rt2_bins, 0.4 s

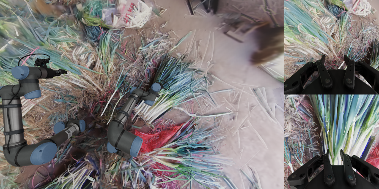R 595 -487 298, 4 -1 -100, -38 -92 -1, 40. L 464 287 624, 38 4 -93, 49 -86 16, 67. Camera 309 -455 1489, 20 7 -98, 29 -96 -1

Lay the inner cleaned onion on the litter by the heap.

0 122 223 130 131 131 154 142 128 128 128 128 128 128 57
